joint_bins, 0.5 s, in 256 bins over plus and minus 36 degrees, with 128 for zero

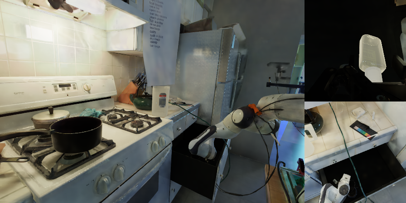R joints -46 99 16 -55 8 173 -60, 589 -409 -419, 40 -5 -91, -3 100 -6, 64. Camera 262 658 328, 54 -81 -21, -83 -56 5

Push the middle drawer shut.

124 114 128 105 128 136 127 184
